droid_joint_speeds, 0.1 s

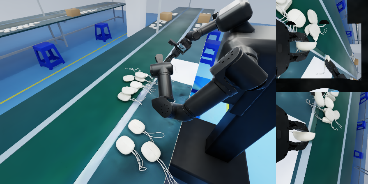R joints -38 -95 64 -125 -97 23 -21, 422 -369 85, 55 12 -83, 21 -98 0, 44. L joints -36 20 -49 -115 53 68 15, 424 -132 100, 41 -60 -68, -82 -57 0, 44. Camera 154 727 696, 34 -66 -67, -89 -46 0

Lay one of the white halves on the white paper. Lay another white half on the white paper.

[0.12, -0.44, 0.27, -0.18, 0.11, -0.43, 0.21, 1.00, -0.05, -0.13, -0.23, 0.02, -0.07, -0.03, -0.07, 1.00]
